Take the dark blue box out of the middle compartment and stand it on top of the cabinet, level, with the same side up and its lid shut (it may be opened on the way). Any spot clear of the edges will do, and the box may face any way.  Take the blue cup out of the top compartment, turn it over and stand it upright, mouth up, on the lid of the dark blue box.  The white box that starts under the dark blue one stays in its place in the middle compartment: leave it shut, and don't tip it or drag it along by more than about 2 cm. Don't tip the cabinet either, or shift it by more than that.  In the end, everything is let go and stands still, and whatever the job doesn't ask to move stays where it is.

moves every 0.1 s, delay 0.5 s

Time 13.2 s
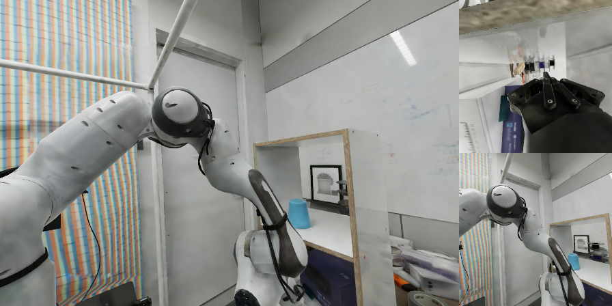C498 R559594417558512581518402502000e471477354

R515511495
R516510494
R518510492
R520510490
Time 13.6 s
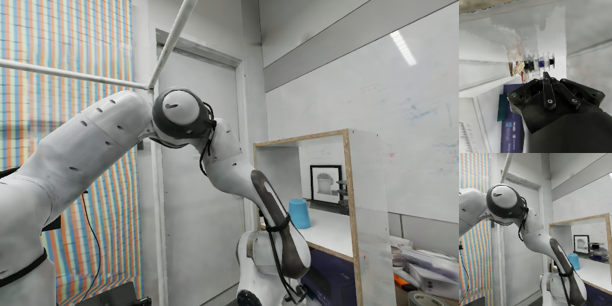C498 R560594417558512580518402502000e471478353

R521510488
R500500500500500500500
hold
hold
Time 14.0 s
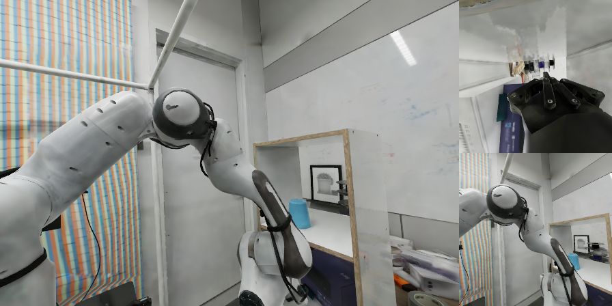C498 R561594417557512581517402502000e472478353

hold
hold
R502505498
R503511496
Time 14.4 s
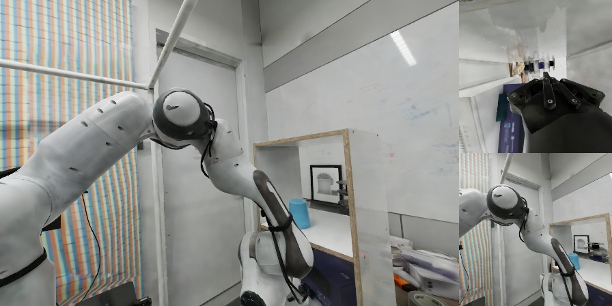C498 R561594417556512582517402503000e472478352

R504510495
R505510494
R505510494
R505510494
R505509494
R505507494
R505503494
R505500494
R505496494
R505492494e500495492
R505488494e499492491
R505484494
R502483491
R500484488
R497486484
R496488483
R495490481500501499500
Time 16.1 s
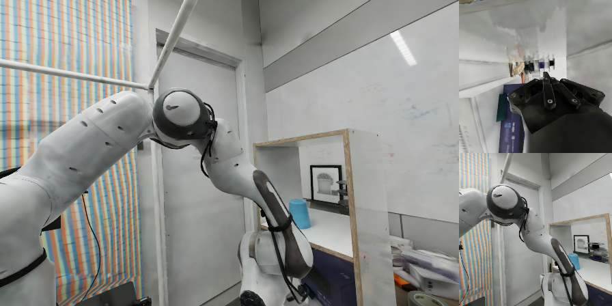C498 R561593417557512581518402502000e472478352

R496491481500502499500
R497491479500504499500
R498491478501505499500
R499491477501506498500
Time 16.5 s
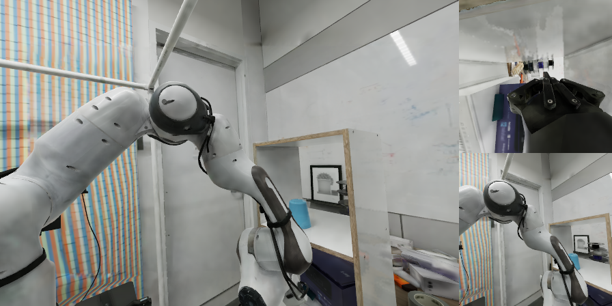C498 R560591415557512581518402502000e471475351

R501490478502506498500
R503490480502506498500
R505489482502505498500
R505489484502504498500e501494487
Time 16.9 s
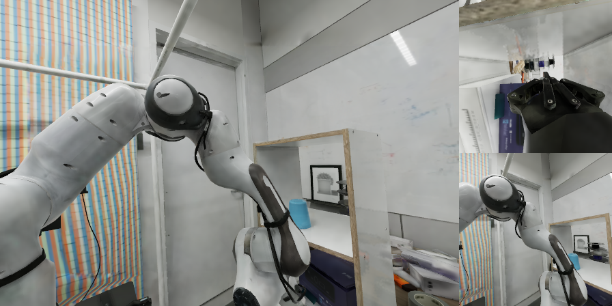C498 R557591411558514580519402504000e470473349

R505489486502504498500e501495486
R502491489502503498500
R499493494502502498500
R497493499
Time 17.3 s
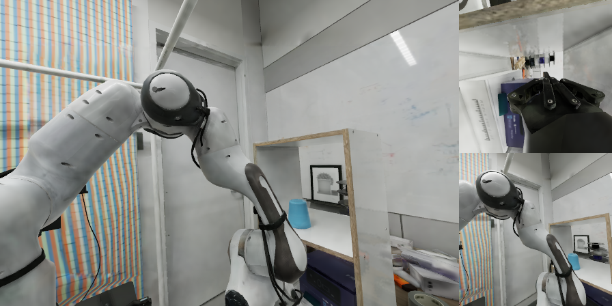C498 R557591406562515577519402503000e470471347

R496493503
R496492504
R497492504
R497492503
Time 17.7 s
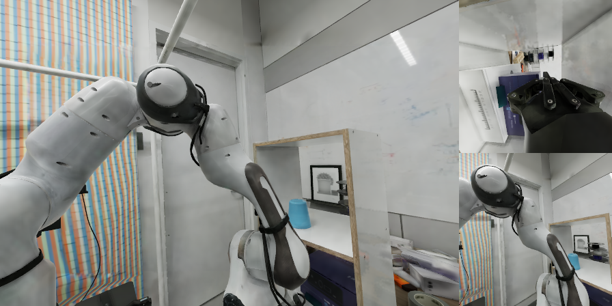C498 R559590402565514574518402502000e470471345

R498493502
R498495501
R499498500
hold
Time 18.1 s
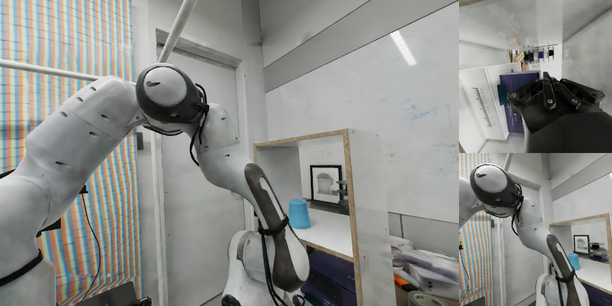C498 R559590401566514574518402502000e470470344

hold
hold
hold
R495502493
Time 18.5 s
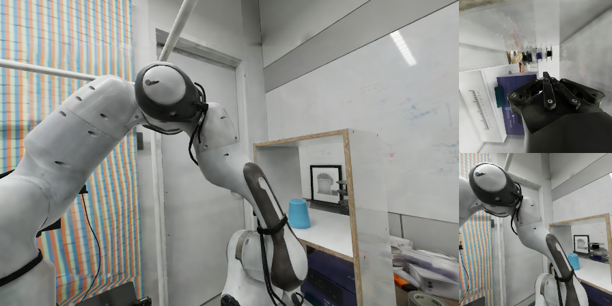C498 R558588402566512574517401501000e470470344

R489504485
R487513483500496501500
R487522485500493501500
R491529491500490501500
R495536497500489501500
R501535504500490502500
R507532510500491502500
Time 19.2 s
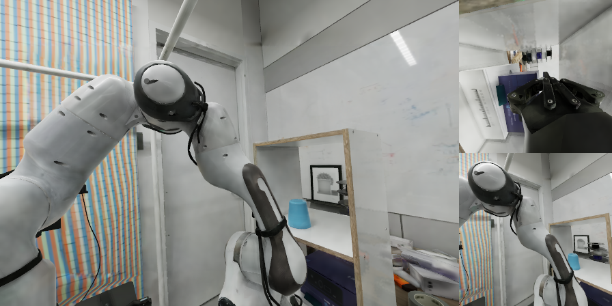C498 R556589399566511574517401500000e470470343

R512524516500493502500
R514518519501495502500
R515514522501496502500
R514512525500496502500
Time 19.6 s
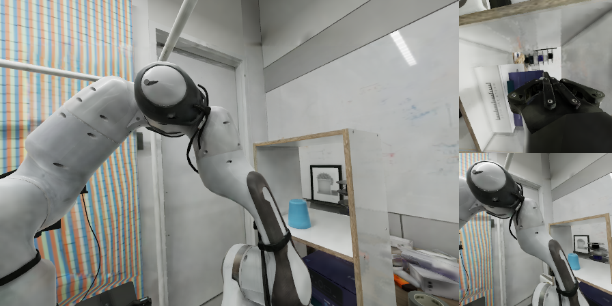C498 R553594396562512578517401501000e473473341

R515513526500497503500
R517514525499498504500
R518514525499498504500
R519514525499499504500
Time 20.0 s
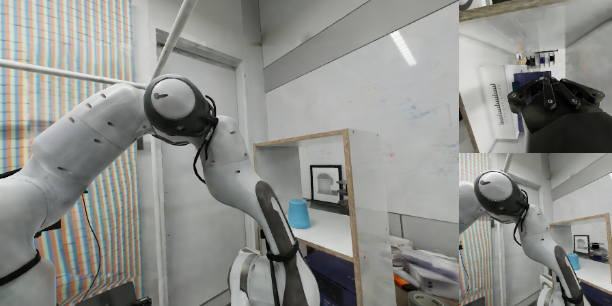C498 R555598399559511580516401502000e476478342

R516515518499499504500
R513515512499500504500
R506513504499500504500
R500511499499500504500
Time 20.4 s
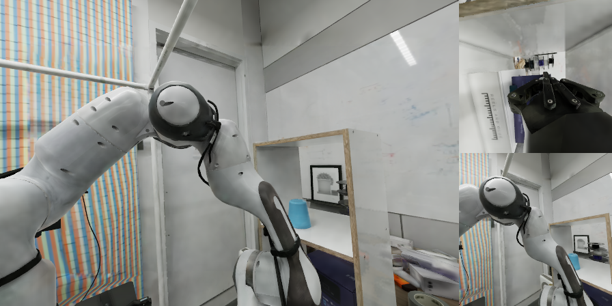C498 R557598405557510582515401501000e476480344

R496504502498500504500
R492498505498500504500
R489491509499500504500
R486485512498500503500
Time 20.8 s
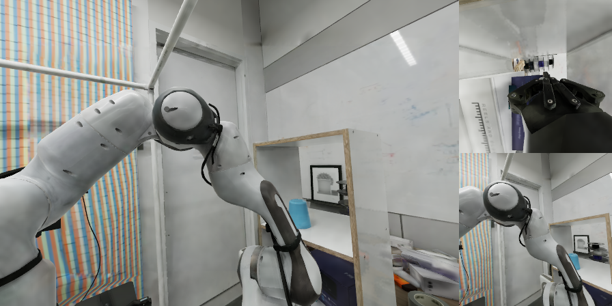C498 R559598409557509582515401501000e476481346

R489489510498500503500
R492494506497500503500
R495500502497500503500
R497504500497500503500
R498506500497500503500
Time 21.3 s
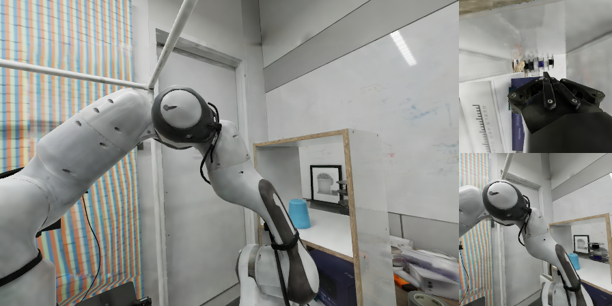C498 R557595410557509582516401500000e475479346

R499506500497500503500
R499504501498500502500
R500502501
hold
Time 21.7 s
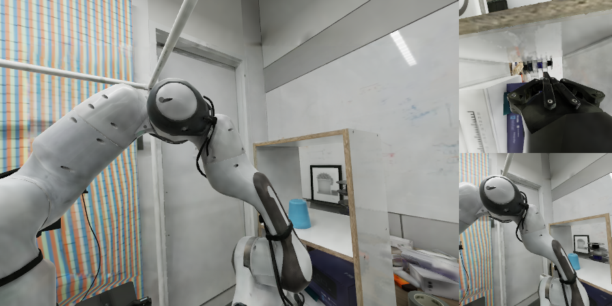C498 R556592412557509582516401500000e473476346

hold
hold
hold
hold
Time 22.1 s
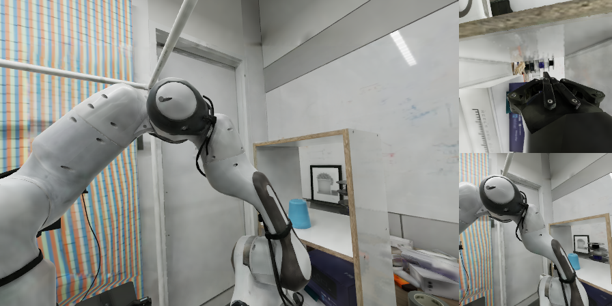C498 R555594412557512582517402502000e473476346

hold
hold
hold
R504500505
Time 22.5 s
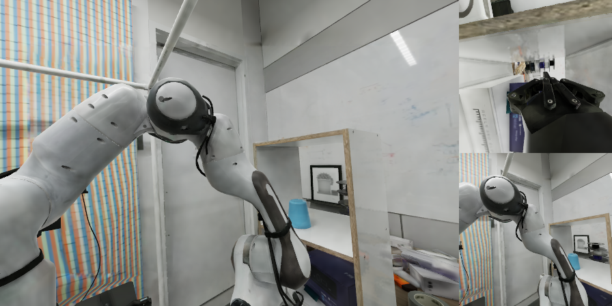C498 R555594412557513581518402503000e473476347

R508501509
R512501512
R515503513
R516505512
R515508509
R515510504
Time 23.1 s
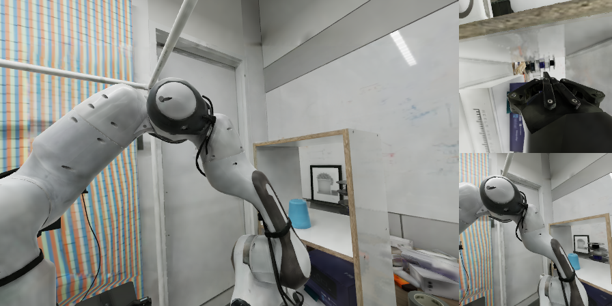C498 R555594412556512582518402502000e472476347

R514511499
R513511497
R512510496
R509510498
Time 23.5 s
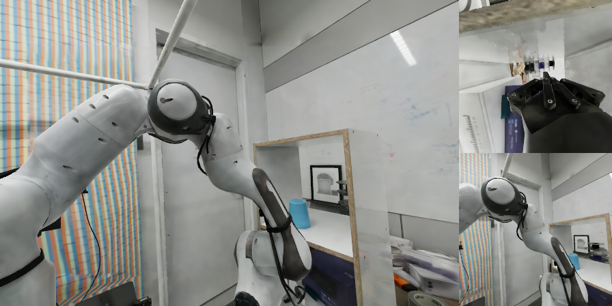C498 R558592415556512582518402503000e472476348

R507509500
R506508501
R506506501
R507503501
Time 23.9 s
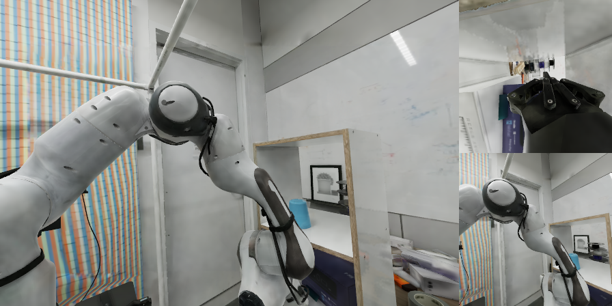C498 R560593415557513581518402502000e473477349

R507499501
R506496501
R506493501
R505490501
R505488501
R504489501
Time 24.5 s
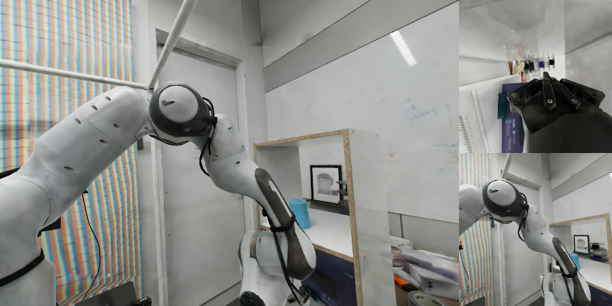C498 R561592414557512581518402502000e473477348

R502492501
R500496501
hold
R498501501
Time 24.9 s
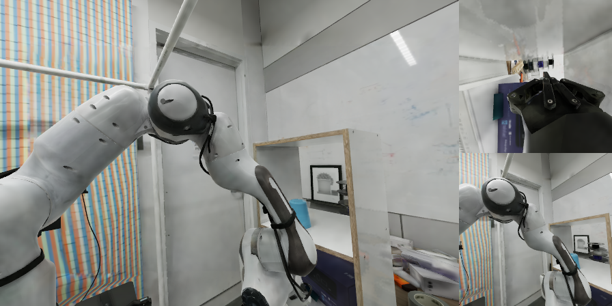C498 R563589415557512581518402502000e472475348

R497502501
R497502501
R498501501
hold
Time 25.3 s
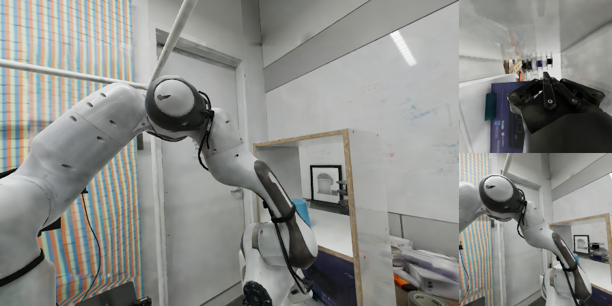C498 R564587415558512581518402502000e471474348

hold
hold
hold
hold
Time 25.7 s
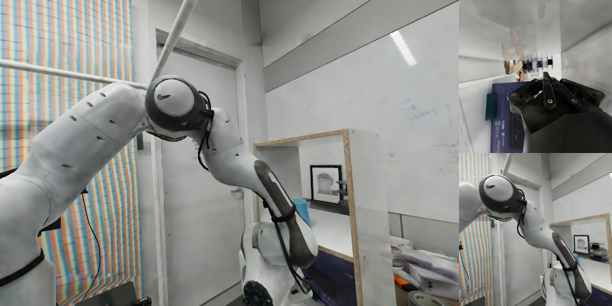C498 R563587415557513581518402503000e471474348

R497504503
R492508507
R490517507
R490525505
R495526501
R499523499
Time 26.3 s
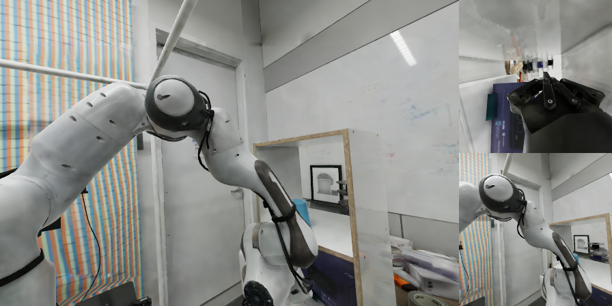C498 R563587415556513582518402502000e471474348

R504515498500501497500
R508508498501501496500
R511505497501501496500
R512504496501501496500
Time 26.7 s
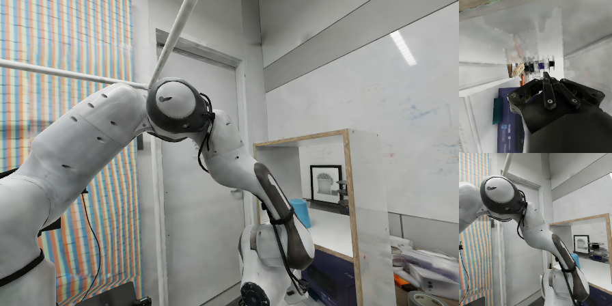C498 R560591417555514582521402503000e472475348

R512505496501501496500
R512506496501500496500
R509506498501500496500
R508506498501500496500
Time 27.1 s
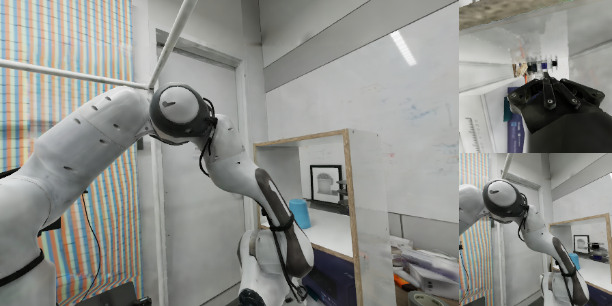C498 R559595416555515582522403504000e473477348

R508505498501500497500
R508505498501500497500
R508505498501500497500
R508505498501500497500
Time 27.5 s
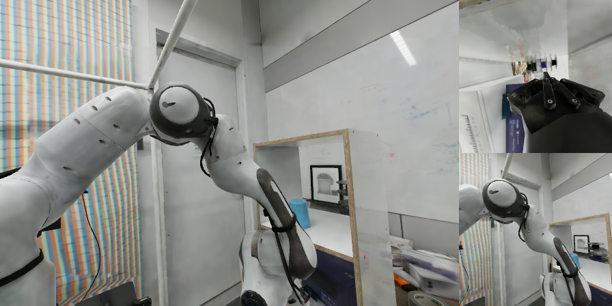C498 R560594415556515582521402503000e473477348

R508505498501500497500
R507505497
R507505496
R506505496
R506505495
R506505495
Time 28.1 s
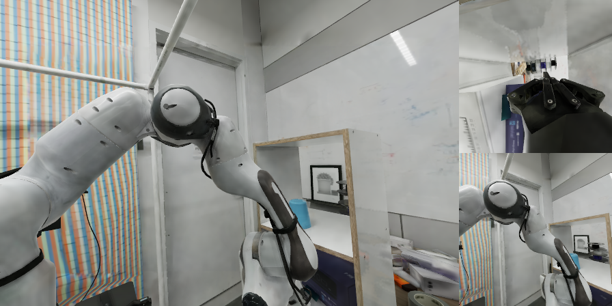C498 R561595415555513582520402502000e474478348

R507505495
R507504494
R507502494
R508500494
R508497494
R508493494
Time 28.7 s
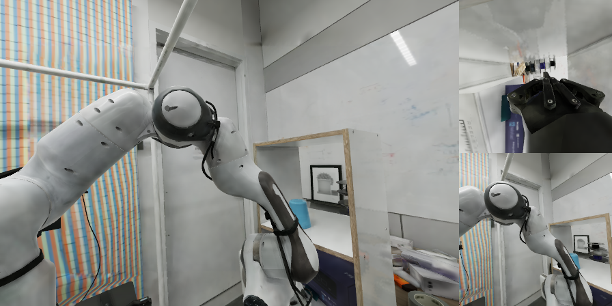C498 R561595416555512583520402501000e474479348

R508493494
R508493494
R508493494
R508493494
R508493494
R508493494
R508493494
R508493494
R508491493
R508488493
R508486493
R508483493
R508482493
R508481492
R507484492499503500500
R507486491499503500500
R506488490499503500500
R506489490499503501500
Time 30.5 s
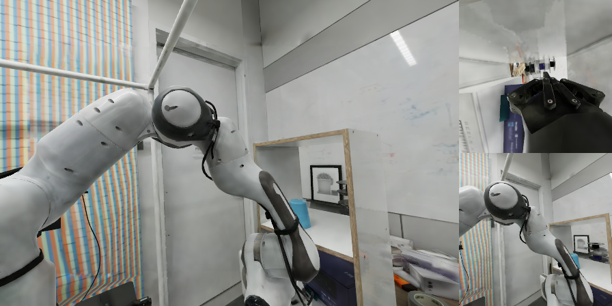C498 R561593416554512583519402502000e474479348

R506489490499503501500
R506490490499503501500
R506490490499503501500
R506490490499503501500
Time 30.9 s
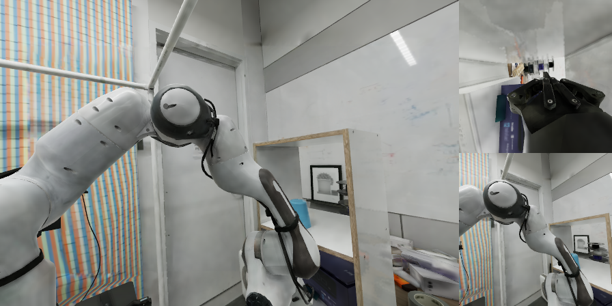C498 R562592416554511584518402502000e474478348

R506487490499503501500
R506484490499503501500
R506481490499503501500
R505479490499503501500
R505480489499504501500
R504481487498504502500
R502485486498504502500
R501487485499505502500
R498491482499506502500
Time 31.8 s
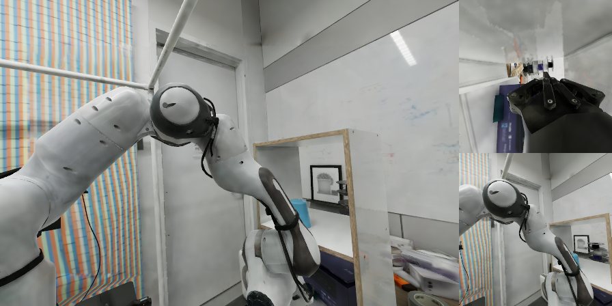C498 R562590417554511584517401502000e473477348

R497495479499506502500
R495497476499507502500
R495497475500508502500
R495495474500509501500
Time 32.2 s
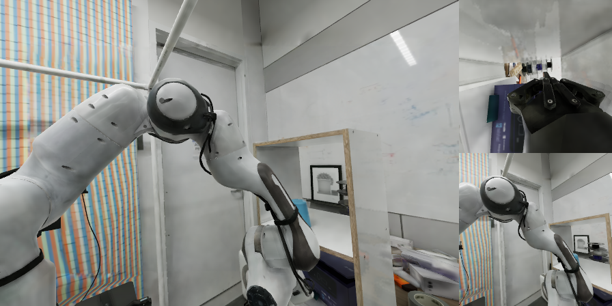C498 R562588416554511584516401502000e472475347

R495493473500509500500
R495490473500509499500
R495488473500508498500
R495487480500506498500
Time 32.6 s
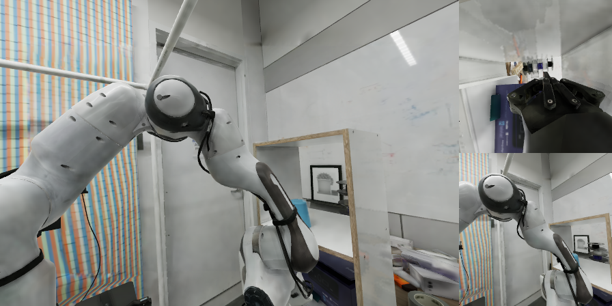C498 R561589413555512582519402502000e472474347

R494487483500506498500
R492488486500505499500
R491488488500505499500
R490489491500504499500
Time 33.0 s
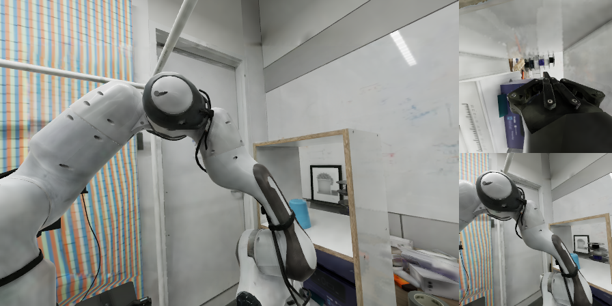C498 R560590408559513579520402502000e472473345

R491489489500504498500e493487491
R491489488500504498500e494488490
R492489486500505499500
R493489487500505499500
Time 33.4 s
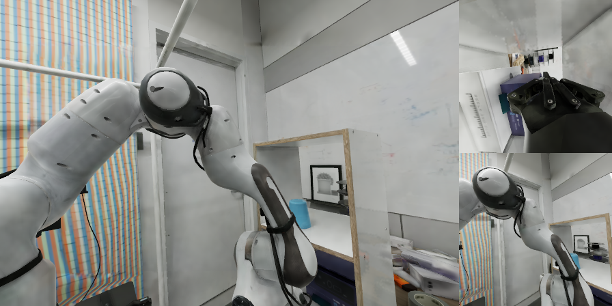C498 R560590404562514577520402501000e471472344

R494489488500504499500
R496489490500504499500
R497489490500504499500
R497489491500504498500
